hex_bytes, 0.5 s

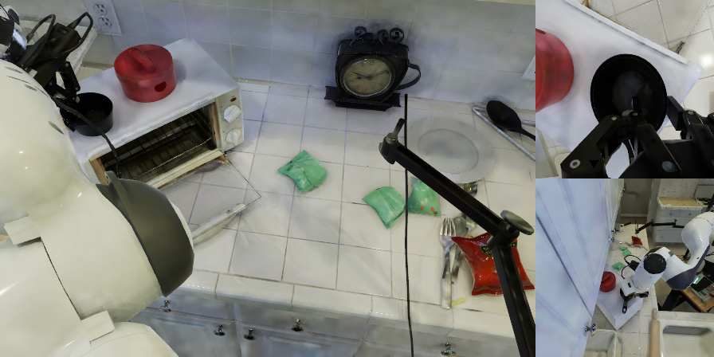R -368 595 579, 27 95 12, -41 23 -88, 35. Camera 840, 0 80 59, 100 0 0

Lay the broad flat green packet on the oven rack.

80480260A7FC8057FC9A4
